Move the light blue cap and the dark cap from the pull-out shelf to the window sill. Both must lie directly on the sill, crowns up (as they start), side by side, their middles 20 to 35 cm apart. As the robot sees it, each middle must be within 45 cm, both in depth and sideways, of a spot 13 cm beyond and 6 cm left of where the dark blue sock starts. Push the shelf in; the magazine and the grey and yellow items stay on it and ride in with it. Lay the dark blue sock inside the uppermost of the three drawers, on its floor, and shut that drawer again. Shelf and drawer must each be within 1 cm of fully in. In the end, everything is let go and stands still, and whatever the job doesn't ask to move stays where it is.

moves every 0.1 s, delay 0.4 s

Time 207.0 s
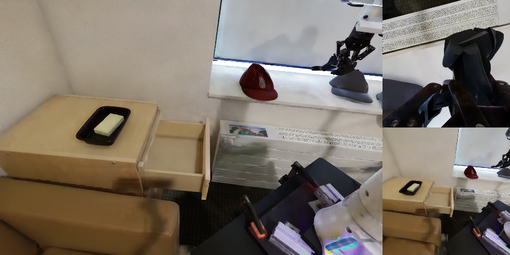C540 R670573447500600500407500537033e599480354

R459495472
R466495476
R464494476
R464494475
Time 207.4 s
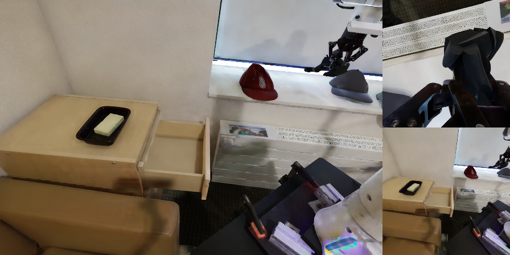C540 R659573442500600500407500537033e591473348

R461494473501503500490
R468494477501503501490
R466494477501503501490e499477466
R465494476501503501490e503477464
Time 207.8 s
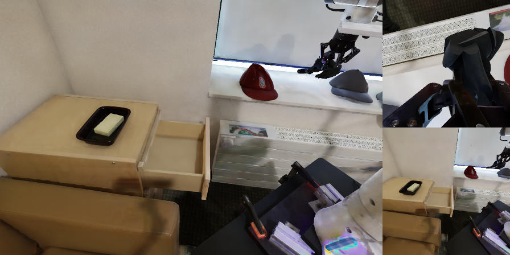C540 R647573436500600499407501536033e586467341

R462494475501504501490
R468494479501504501490
R467496479502504501490
R466498479502504501490
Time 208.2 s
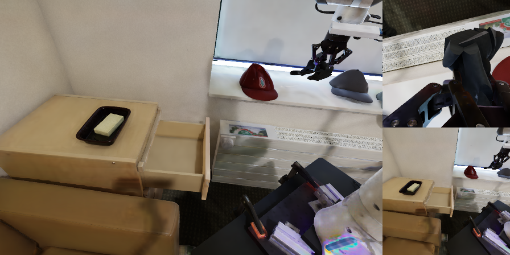C540 R636573431501600499407501536033e583462334

R462499477501504501490
R469498481501504502490
R468499482501504502490
R468500482501504502490
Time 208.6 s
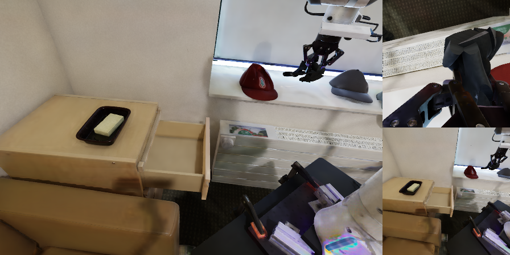C540 R625573426501600499407502536033e584457326

R464502480501504502490
R471501484501504502490
R470503484501504502490
R469504484501505502490
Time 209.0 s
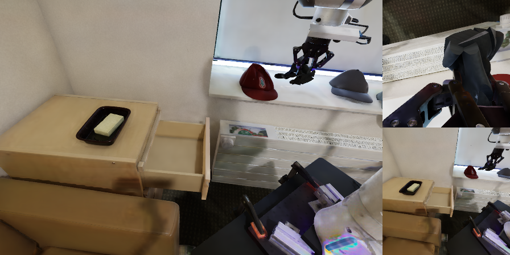C540 R613574421502600499407502536033e585454319

R465505483501505502490
R472504487501505502490
R471506487500505502490
R470507488500505501490
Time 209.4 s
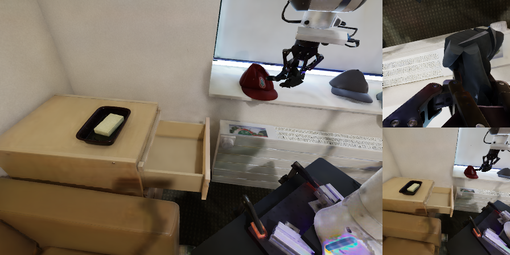C540 R602575417501600500406501535033e588452314

R465509487500505501490
R472508490500504500490
R470510490500505500490
R470511491500505500490
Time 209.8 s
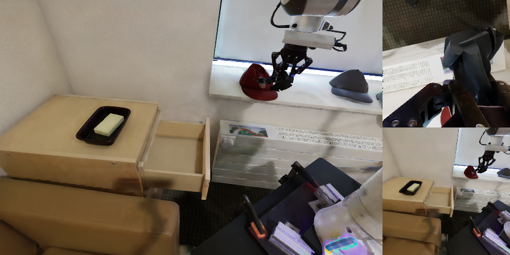C540 R592577413501600500407501536033e591450311

R466513490500505500490
R473511493500505500490
R471513493500506500490
R470515495500506500490
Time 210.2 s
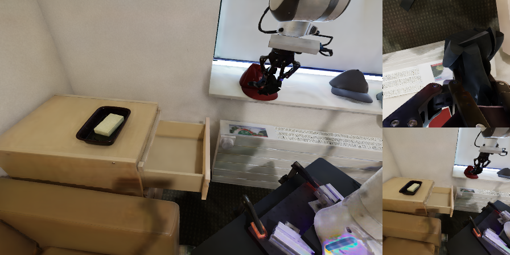C540 R580580409500600500407500536033e590450310

R466518494500506500490
R474517497500506499490
R473518497500506498490
R471519497500507498490
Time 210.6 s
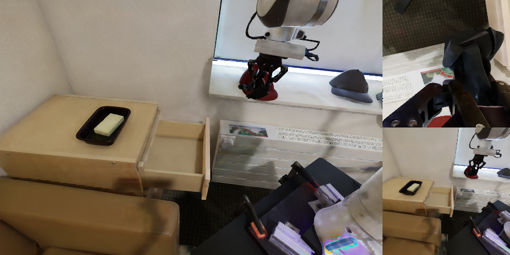C540 R570583406500600501406500535033e588450310

R466520497500507498490
R473517499500506498490
R472517500500506498490
R470517502500506498490
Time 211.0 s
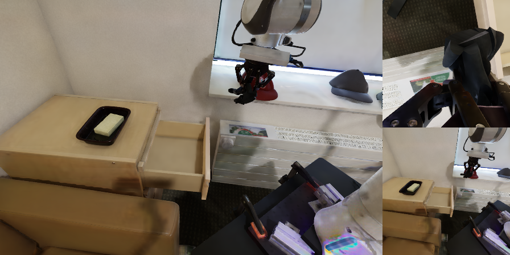C540 R558587403499600501407499536033e582451310

R464517502500506499490
R471515504500506499490
R469516504500506498490
R468517504500506498490
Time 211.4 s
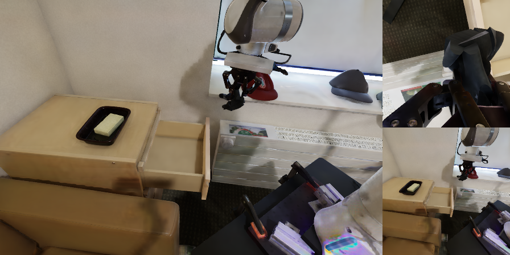C540 R547592399499600500407499536033e574453310

R463519503501506498490
R469516504501506498490
R468518503501506498490
R466519503501506499490
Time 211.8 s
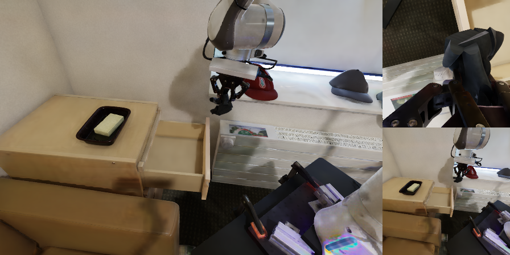C540 R536596396499600500407499537033e567456311

R461520503500506499490
R469518505500506499490
R469522505501506499490
R469527505500506499490
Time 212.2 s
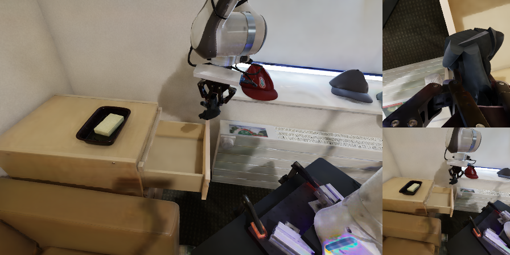C540 R526600394499600500407499537033e560459311

R468530504500506499490
R469537505501505499490
R472543507501505499490
R477544509501505499490e467535514
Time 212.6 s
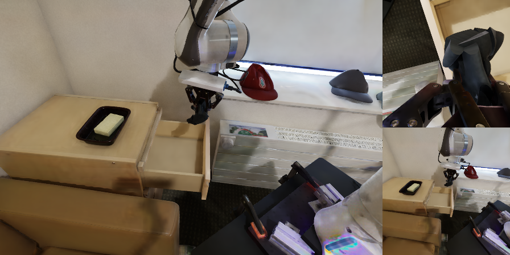C540 R515605391499600500408499538033e554463311

R484549511500506499490
R488551513500506499490
R491554514500506500490
R495541515500505500490
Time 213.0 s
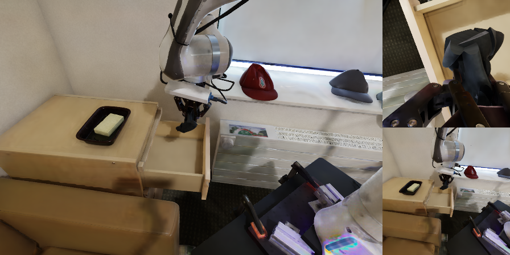C540 R506613389499600500408499538033e546469312

R496543514500504500490
R497545514500504500490
R497551513500503501490
R498545513500503501490
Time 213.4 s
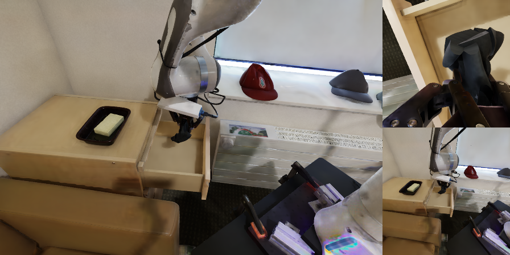C540 R502626388500600500408500539033e539477315

R500548513
R500550512
R499554511
R500543511
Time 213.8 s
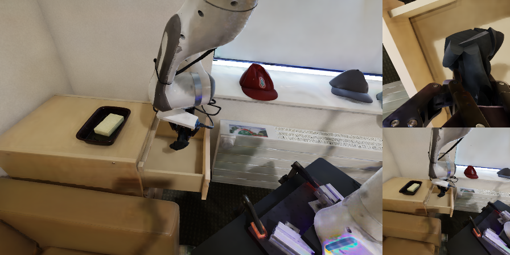C540 R500637388501600500409501541033e535485319

R500545508
R501545506
R501545505
R502537506
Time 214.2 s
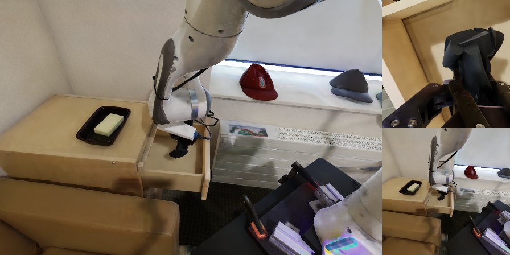C540 R500647388501600500409501541033e532493323

R503534508
R503530508
R503528508
R503526508
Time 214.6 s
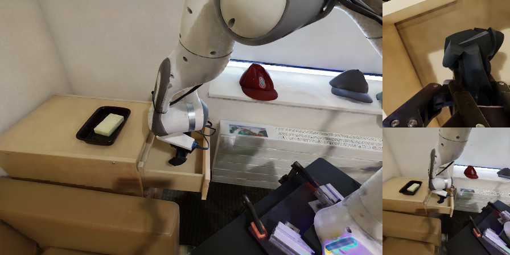C540 R499659386501600500409501541033e529502326

R504524508
R504522508
R504521508
R505520508
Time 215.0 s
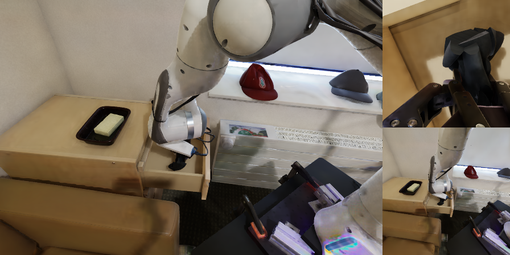C540 R499665385501600500409501541033e528507327

R505520508
R505518508
R506515508500502500540
R506512509500502500540
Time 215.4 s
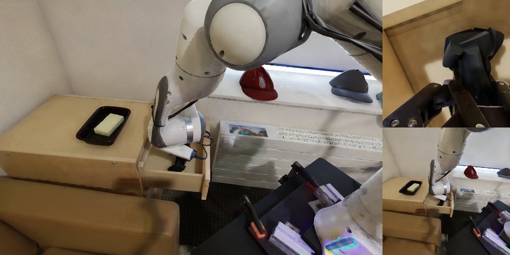C540 R498669385501600500409501541033e527510328

R506510509500503501540
R506509509500503501540
R506509509500503501531
R506509508500502500521
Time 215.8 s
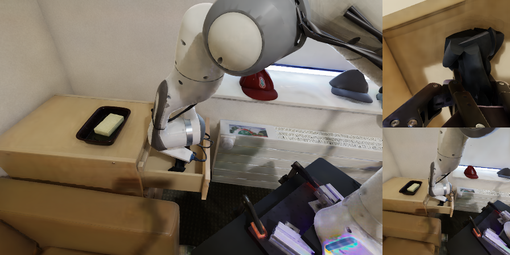C540 R498672384501600500409501541037e527512328

R504507506500501500512
R502504503
hold
hold
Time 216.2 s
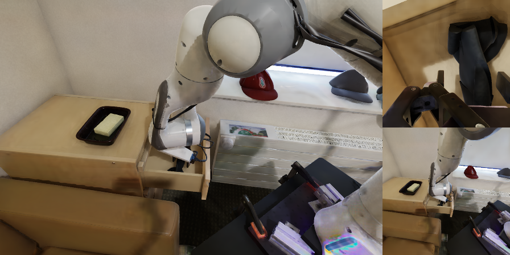C540 R499673385500600500409500542074e527513329

R500497500
R500497499
R501498499
R501498499
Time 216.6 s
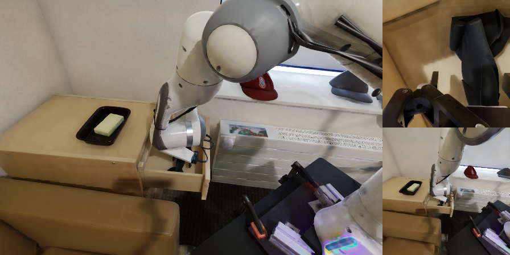C540 R500675387500600500410500543081e527515330

R501498499
R501498498
R501498498
R501498498
R501498498
R501499498
R501499498
R502499498
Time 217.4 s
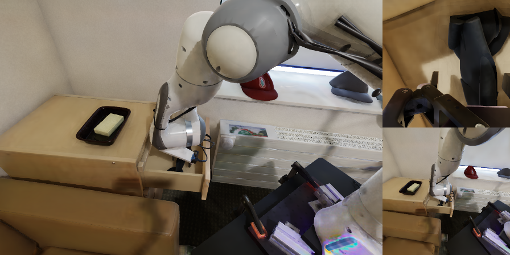C540 R499674387500600500410499543081e527515330

R501499498
R501499498
R501499498
R501498499
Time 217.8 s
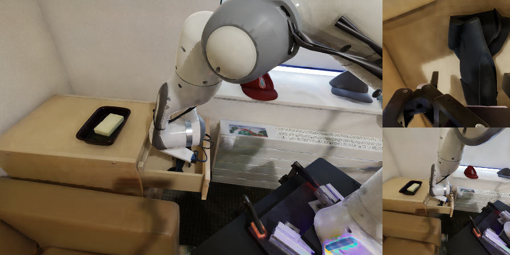C540 R499674387500600500410500543081e527515329

hold
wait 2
R499488499
R500476499
R501459499
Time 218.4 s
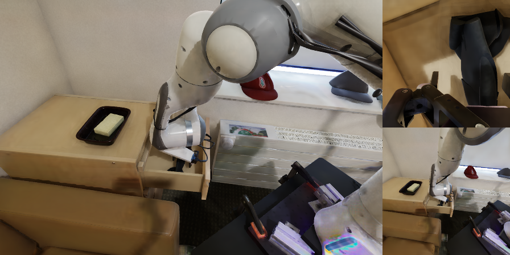C540 R500674387500600500410500543081e527515329

R503446499
R505436498
R507431496
R509429495
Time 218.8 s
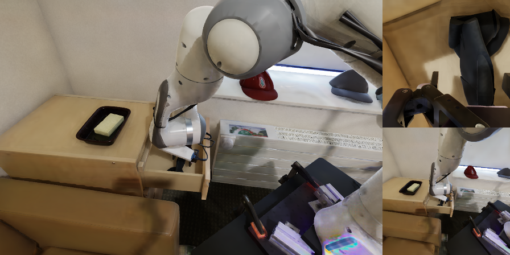C540 R500671387500600500410500543081e527512328

R511429494
R510450494
R508470495
R507489496
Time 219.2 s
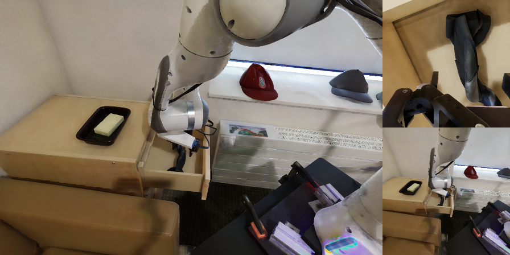C540 R499654388499600500410499543081e529499324

R506499500501499497500
R504503502501499497500
R501502504502499498500
R500502505
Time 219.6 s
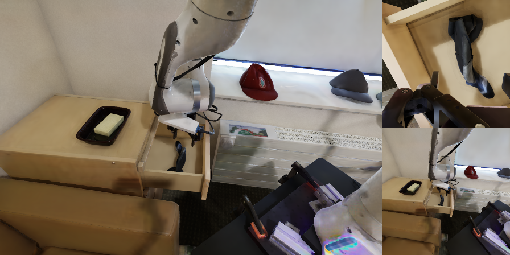C540 R501639386498600499410498543081e534486319

R499502505
R499502505
R499502505
R498502504
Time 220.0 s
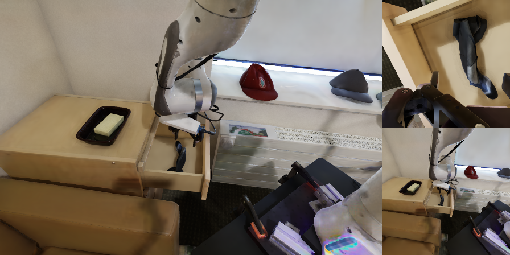C540 R502639385499600499410500543081e534485319

R498502504
R498502503
R498502502
R498501501
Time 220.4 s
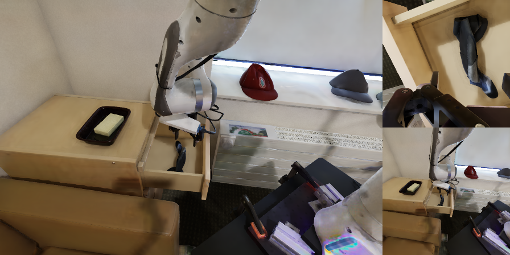C540 R502638386500600499410500543081e534485319

hold
hold
hold
hold
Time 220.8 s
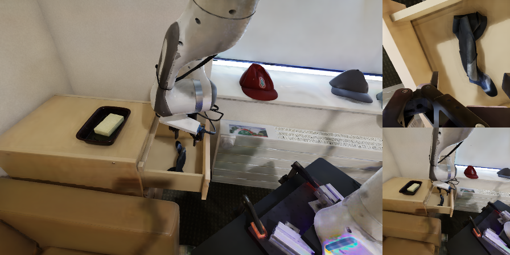C540 R502639386500600500410500543081e534486319

hold
R514500503500495505484
R528499507501489510484
R529499506501489511486
R539495506500487514480
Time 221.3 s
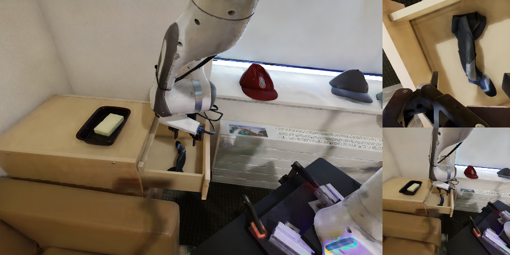C540 R502639387500600501410500543081e534486319

R540488506500484517484
R530485502500487515487
R534483504501485516480
R536482505502483517484
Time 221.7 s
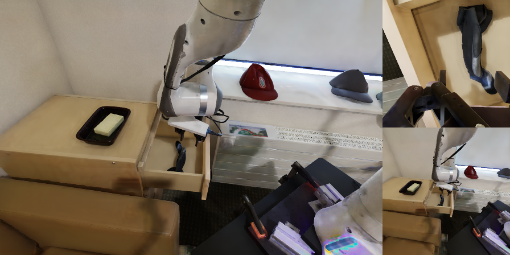C540 R508642389494600503407494535064e538486326

R527484500503486514484
R533485503503485514474
R536486504504483515484
R527487501503486513485
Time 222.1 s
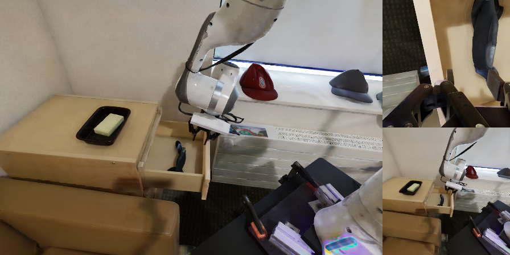C540 R518642392480598501405481523045e552483339

R526492501502485516482
R525496501502483518487
R517511499501482519486
R510526499500483519500
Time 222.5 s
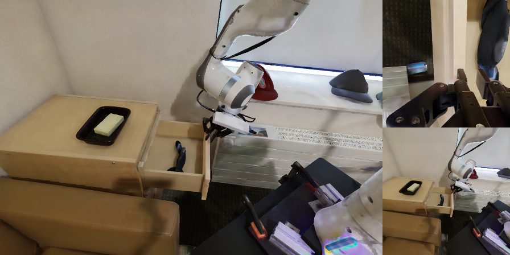C540 R529641395468595500406468509019e568481349

R502532500500486516500
R493540502500487515500
R489545503500488515500
R488548504499488515500
